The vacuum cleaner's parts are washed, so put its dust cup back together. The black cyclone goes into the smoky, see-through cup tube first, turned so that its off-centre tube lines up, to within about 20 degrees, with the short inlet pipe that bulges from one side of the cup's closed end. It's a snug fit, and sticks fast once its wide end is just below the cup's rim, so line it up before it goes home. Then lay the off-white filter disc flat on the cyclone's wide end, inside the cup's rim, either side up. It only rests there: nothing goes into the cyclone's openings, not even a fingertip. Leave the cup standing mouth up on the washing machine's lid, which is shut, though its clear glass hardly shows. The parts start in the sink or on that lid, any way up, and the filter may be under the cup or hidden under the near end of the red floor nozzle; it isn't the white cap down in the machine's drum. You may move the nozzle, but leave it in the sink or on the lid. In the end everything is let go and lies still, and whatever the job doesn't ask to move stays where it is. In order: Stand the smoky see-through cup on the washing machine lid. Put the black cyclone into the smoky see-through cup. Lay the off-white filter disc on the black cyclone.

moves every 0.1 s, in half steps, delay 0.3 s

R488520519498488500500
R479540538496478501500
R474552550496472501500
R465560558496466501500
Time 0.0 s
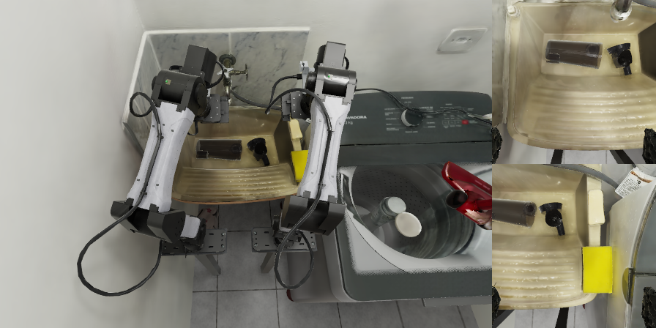C562 R539649371496589546600500508094 L471646366499589546600499504094

R460558562500462502500
R459558564502460501500
R469540547502470501500
R466544546502470501500
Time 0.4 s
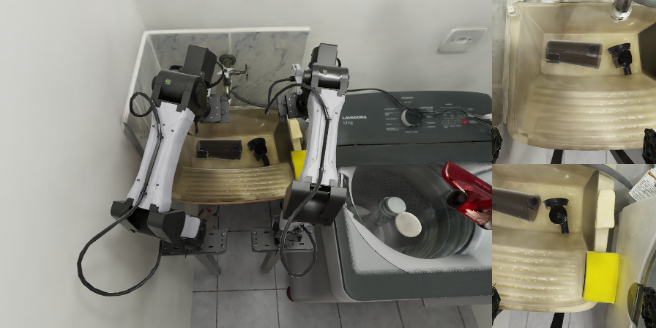C562 R537657377491591541598501519094 L471646366499589546600499504094

R462548547505466503500
R456564553501460504500
R465552540501468504500
R463552540503468503500
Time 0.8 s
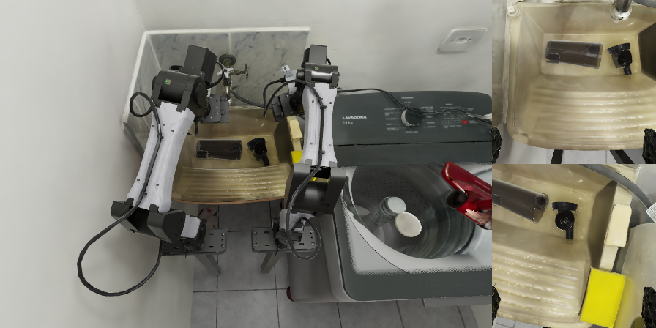C562 R533665384486591538594501533094 L471646366499589546600499504094

R458554538505466503500
R451566543503460505500
R461556533501468504500
R462558530503468505500
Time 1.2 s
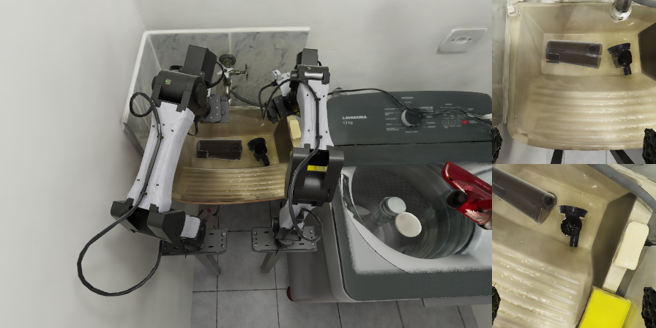C562 R529673389481592535590502544094 L471646366499589546600499504094

R458558529505466505500
R448572532505460505500
R459558525503468505500
R455558520503468505500
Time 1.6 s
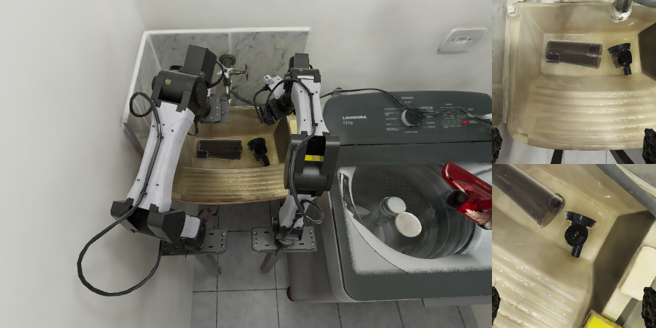C562 R524682395475592532581502558094 L471646366499589546600499504094

R454558520508466506500
R443574521508462506500
R454564512503470505500
R453562510505470505500
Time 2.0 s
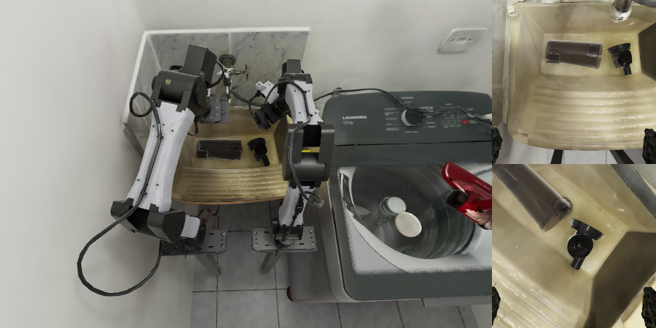C562 R519692399470591529572501570094 L471646366499589546600499504094

R449560511510468506500
R441572511510464506500
R448566505505470505500
R447566503507470504500
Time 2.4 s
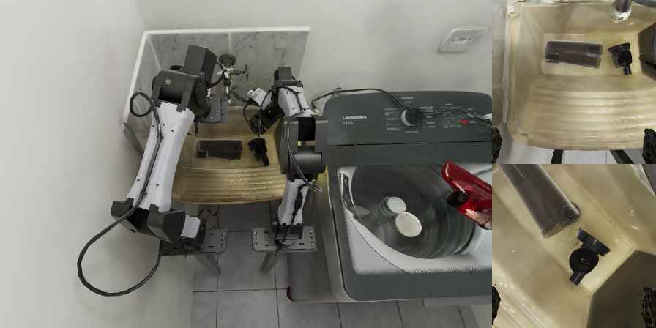C562 R513701401466590526561500579094 L471646366499589546600499504094

R445564504512470505500
R436574502512466505500
R446564499508472506500
R446564497510472506500
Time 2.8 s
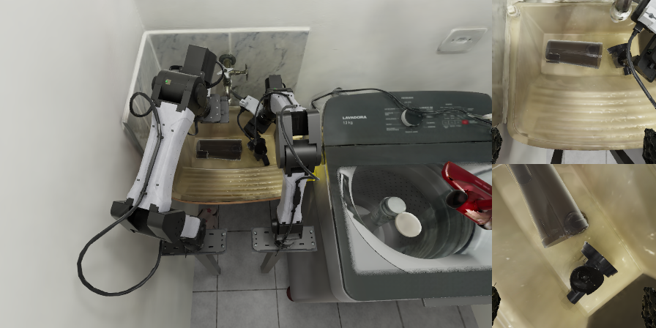C562 R506711402463590525550497587094 L471646366499589546600499504094

R444564498514472507500
R437572496516468506500
R445562494512472505500
R446562497514472505500
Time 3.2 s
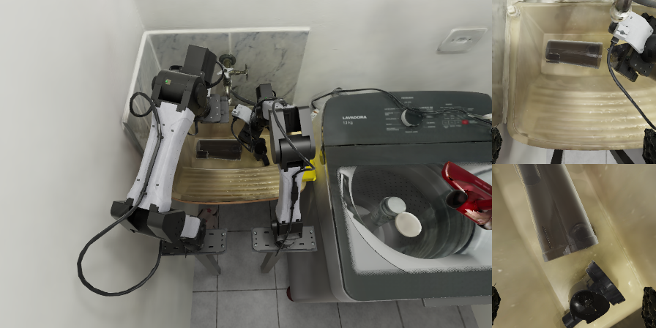C562 R499721402460588524539493592094 L471646366499589546600499504094

R443562502516472506500
R440568499516472506500
R446564491512474507500
R454552497512476507500
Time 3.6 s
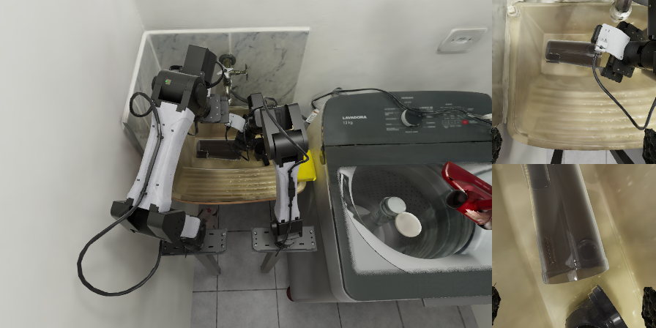C562 R492731402457587524527487595094 L471646366499589546600499504094

R460538506512478507500
R465534507510480508500
R467528506508482508500
R467520508508482508500
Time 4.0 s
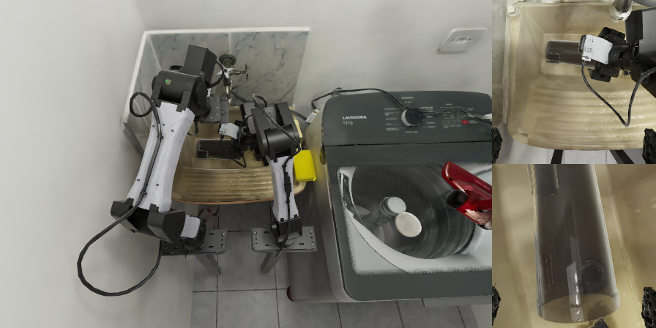C562 R485740402454585525517481597094 L471646366499589546600499504094

R468514512508484508500
R469510514508484508500
R470510512508486506500
R469512508506486507500
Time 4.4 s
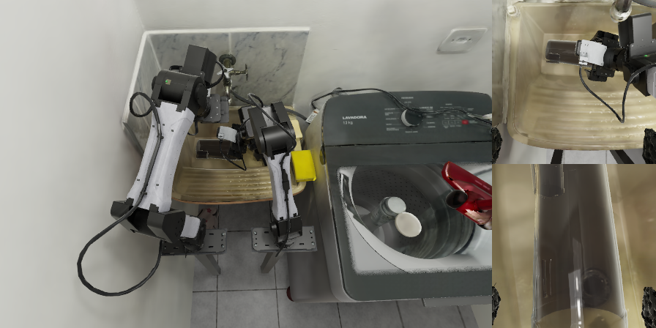C562 R484745402452584524512479597094 L471646366499589546600499504094

R470512506506488507500
R476510504504490507500
R480504503501492506500
R482502503501492506500
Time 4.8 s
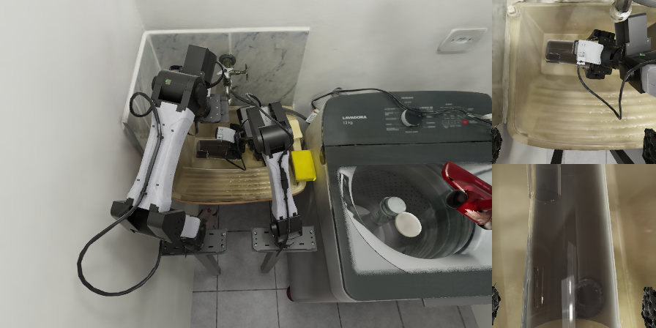C562 R481747404450583525507475597094 L471646366499589546600499504094

R484502502501492506500
R484504500500492506500
R484504500500494506500
R487502499499494504500
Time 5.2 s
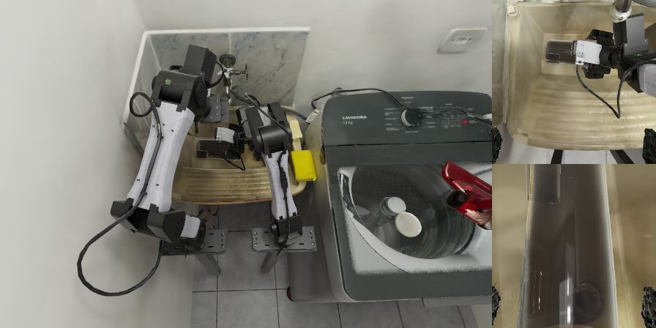C562 R480748404449582525506474596094 L471646366499589546600499504094

R491500498
R494498500
hold
R501502496
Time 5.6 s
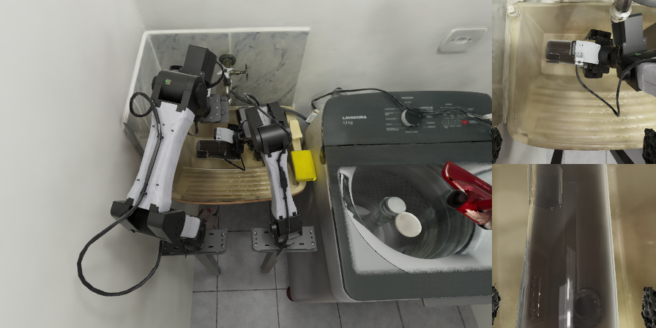C562 R479748405447582524505474597094 L471646366499589546600499504094

R501504496
R503504495
R503504495
R503502497
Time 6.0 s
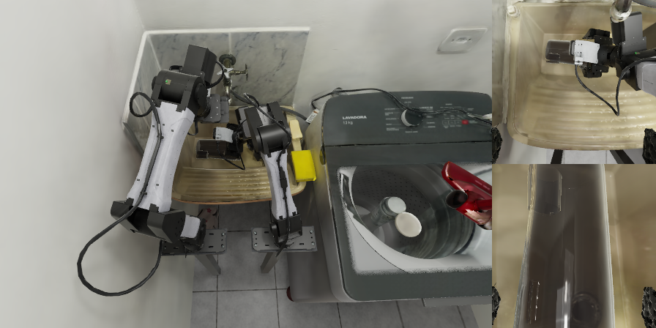C562 R478748405446581524503474596094 L471646366499589546600499504094

R501502498
R501502498
R501502498
R501502498
R501502498
R501502498
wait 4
R490516502501502498500
R481530505501504496500
R471540509501504496500
R469536522505506497500
R471528532508508498500
R474526536508508500500
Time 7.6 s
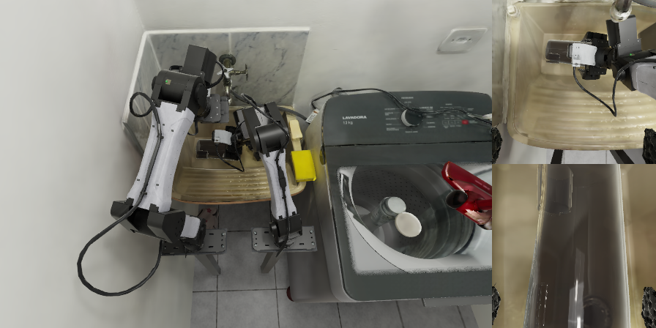C562 R476752402447582521501477597094 L471646366499589546600499504094

R476528529506508500500
R479528524504508501500
R482526519502508500500
R487514516502508500500
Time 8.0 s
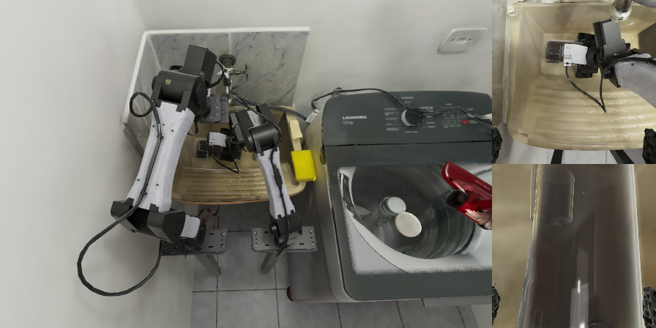C562 R472757404448583521501475597094 L471646366499589546600499504094

R491510515502506500500
R491508515502506501500
R490512517502506501500
R489516513502506500500
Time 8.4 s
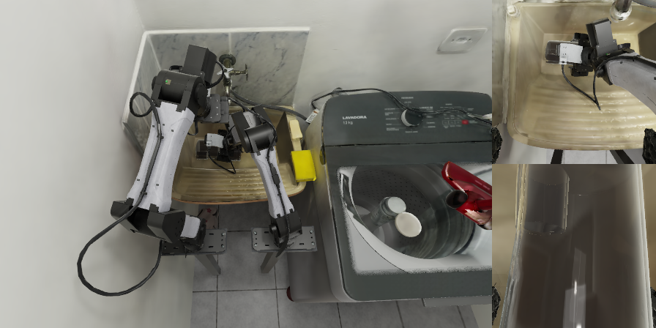C562 R468762406448583522501475597094 L471646366499589546600499504094

R490522509502506500500
R493524504500506498500
R500524500500506498500
R503524497498506499500
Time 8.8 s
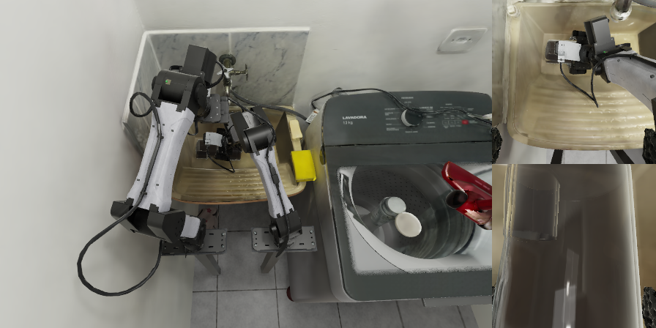C562 R466762408448582523502473596094 L471646366499589546600499504094

R507522494497506497500
R506524492495506497500
R506524492495506497500
R506522492495506497500
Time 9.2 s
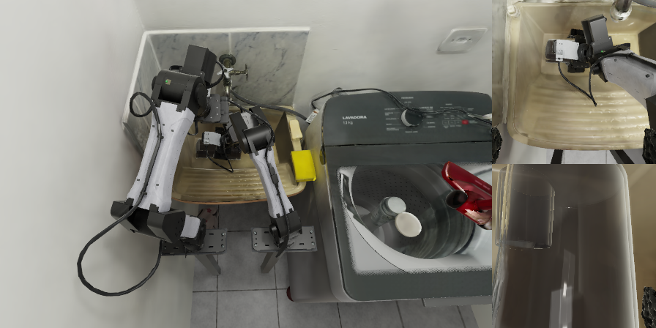C562 R465762410447581525502472596094 L471646366499589546600499504094

R508522490495504497500
R508522490495504497500
R507522488495504497500
R507522488495504497465
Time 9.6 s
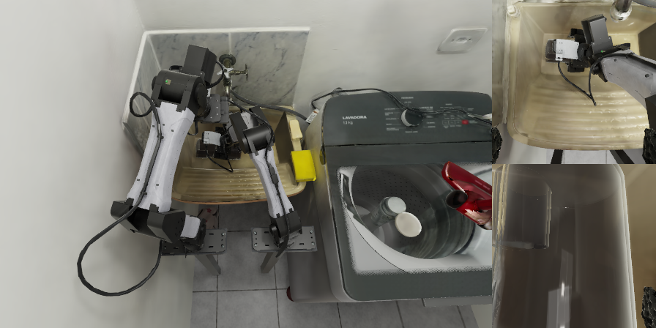C562 R465762410447581525503472596094 L471646366499589546600499504094

R507522488495504497465
R507522488495504497478
R507522488495504497478
R507522488495504497478
R507520488495504497490
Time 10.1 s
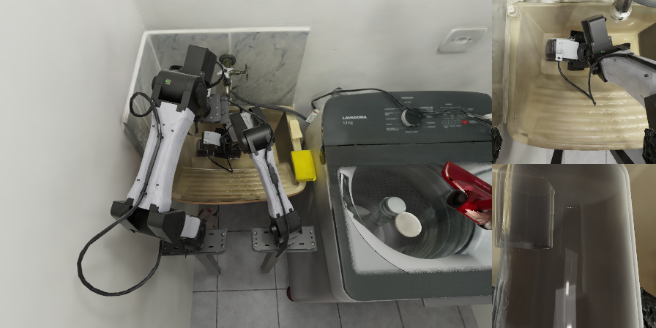C562 R465762410447581526503471596083 L471646366499589546600499504094

R507522488495504497490
R507522488495504497490
R507522488495504497490
R508522490495504497490
R509522487495504497490
R507522488495504497490
R507522488495504497490
R505510495498502499514
R500500500500500500512
R502502500498504486510
R502500501499508473500
R505502503498512461500
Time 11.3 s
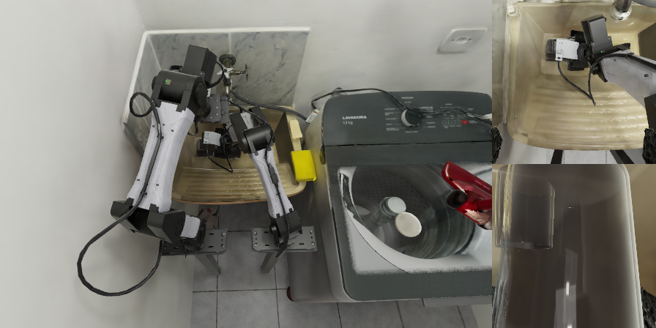C562 R465762410447581526503472596088 L471646366499589546600499504094

R510500506499516457500
R519502510500516467500
R529508509498514478500
R531514509498512486500
